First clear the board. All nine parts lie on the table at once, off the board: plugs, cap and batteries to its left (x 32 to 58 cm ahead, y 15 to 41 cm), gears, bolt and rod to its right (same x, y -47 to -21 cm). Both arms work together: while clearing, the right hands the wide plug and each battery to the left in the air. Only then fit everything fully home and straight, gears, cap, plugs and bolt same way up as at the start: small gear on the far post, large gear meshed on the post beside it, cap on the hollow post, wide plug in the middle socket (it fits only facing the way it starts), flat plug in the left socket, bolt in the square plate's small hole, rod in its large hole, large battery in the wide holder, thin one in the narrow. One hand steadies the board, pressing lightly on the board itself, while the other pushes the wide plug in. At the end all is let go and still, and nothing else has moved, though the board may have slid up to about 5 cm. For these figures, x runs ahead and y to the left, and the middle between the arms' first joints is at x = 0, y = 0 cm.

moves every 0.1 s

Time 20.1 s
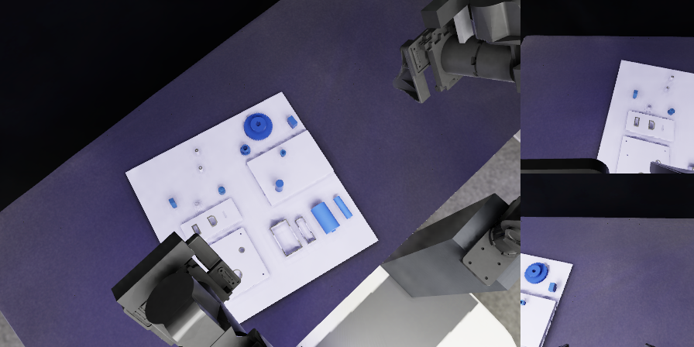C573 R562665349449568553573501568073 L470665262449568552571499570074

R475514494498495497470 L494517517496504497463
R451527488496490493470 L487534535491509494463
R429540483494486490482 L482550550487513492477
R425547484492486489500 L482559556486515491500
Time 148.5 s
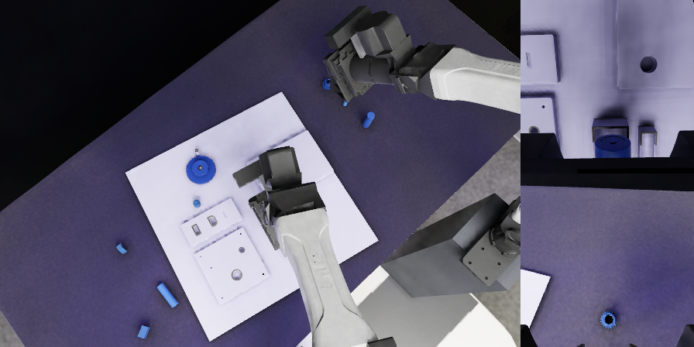C573 R540707367453574547572501570043 L511710285492599514587500550029

hold
hold
hold
hold
L499499500
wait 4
L500502499
L500504499498500500490
L500507498
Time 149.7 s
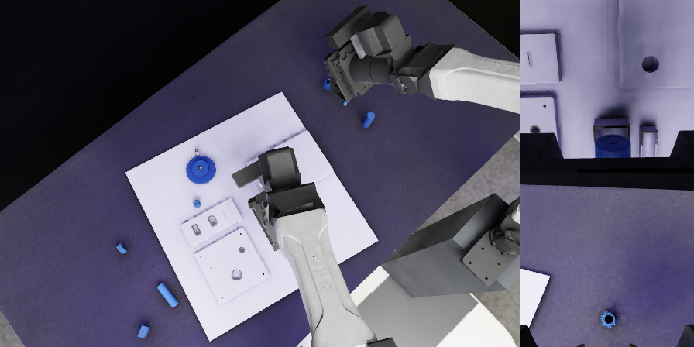C573 R540708367453575547572501570043 L511710285491599514587500550029

L500509498497500499490
L501509498497500499490
L501509499497500499490
L501509499497500499490
L501509499497500499490
L501509499497500499490
L501509499497500499490
L501508499
L501506499
L500502500
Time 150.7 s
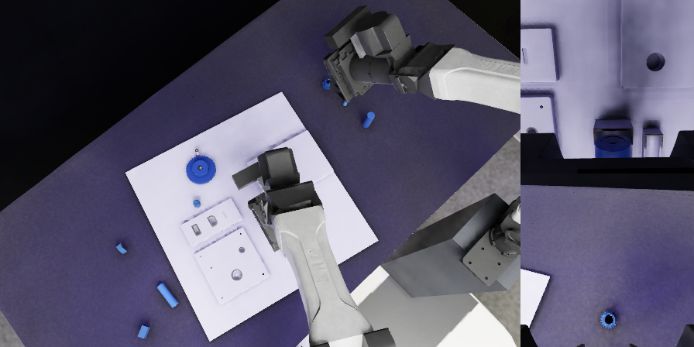C573 R540707367453575547572501570043 L511712284492599511587501550029

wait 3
L499499502
L498500504502499500490
L497500505
L497500506503499501490
L496500508503499501490
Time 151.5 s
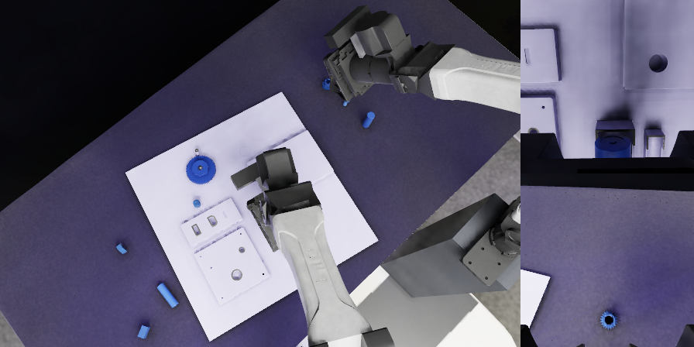C573 R540707367453574548572501570043 L511712284492599511586501551029

L496500509504499501490
L497500508503500501490
L497500508503500501490
L498500507503500501490
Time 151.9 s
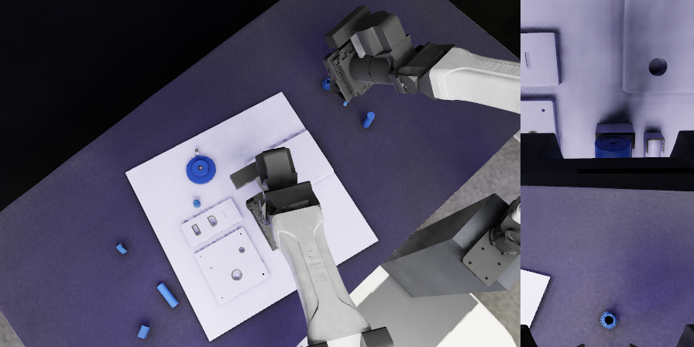C573 R540707367453574548572501570043 L510713285492599512586501551029

L498499506
L498499506
L498499505
L498499504
L498499504
L499499504
L499499504
L499499504
L499499504
L498499504
L499499503
L499499503
L499499503
L499499503
L499499503
L499499503
L499499503
L499499503
L499499503
L499499503
L499499503
L499499503
L499500503503500501490
L499500503504500502490
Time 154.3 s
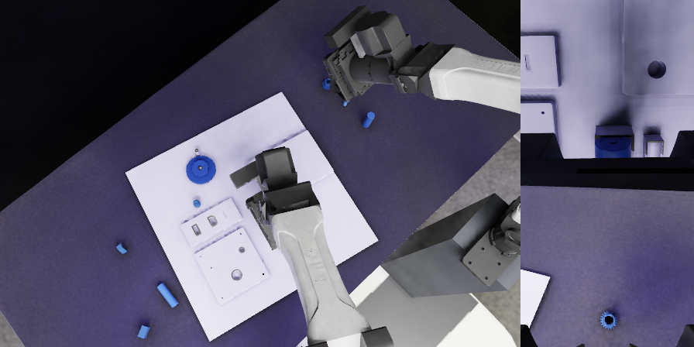C573 R540707367453574548572501570043 L510713285491599514586501551029

L499501502505500502490
L499501502505501503490
R496507506 L499501502505501503490
R491515512 L500501502505501504490
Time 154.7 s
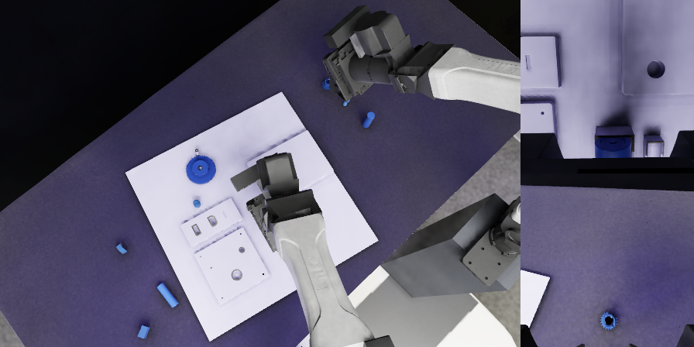C573 R540708368453575547572501570043 L510713285490598517586499551029

R489519514 L500501502505501504490
R490519514 L499501502505501504490
R492513512 L499503501504500504490
R492507512503500502500 L500504501503500503490
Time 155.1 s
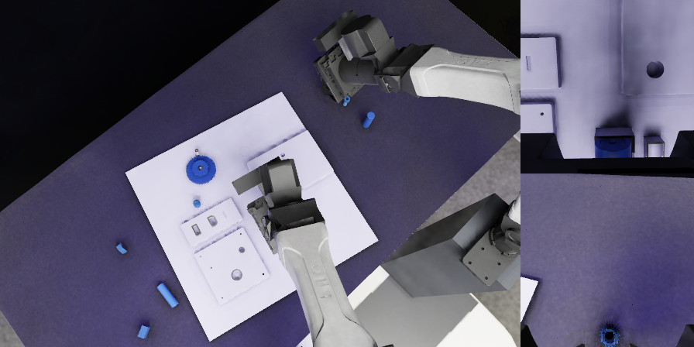C573 R537716371455577546572501570043 L510714285489597522586499550029

R494503511503501503500 L500504500502500503490
R496501509503501502500 L500505500
R497499507503500502500 L500505500
R498499505 L500504500
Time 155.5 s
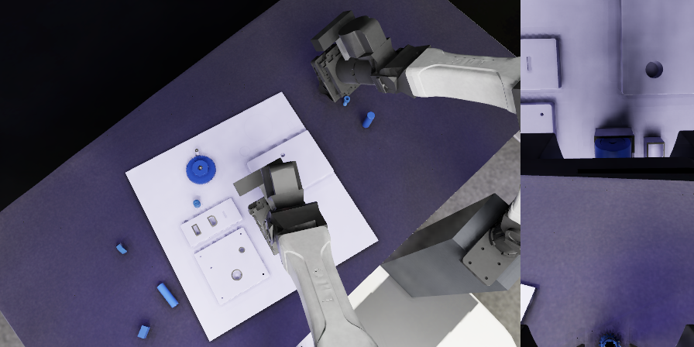C573 R536717372454575547572501570043 L510714285488596523586499550029

R499498505 L500505500
R500499504 L500505500
R501499503 L500505500
R501500503 L500505500
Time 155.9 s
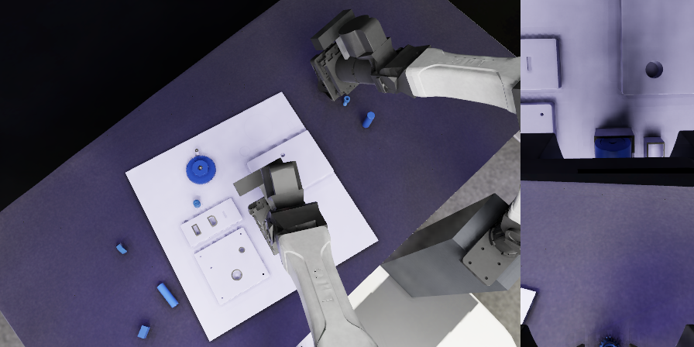C573 R535716373453574548572500570043 L510714285488596523586499550029

R502501502 L500505500
R502501501 L500505500
R502502499 L500505500
R501502498 L500505500
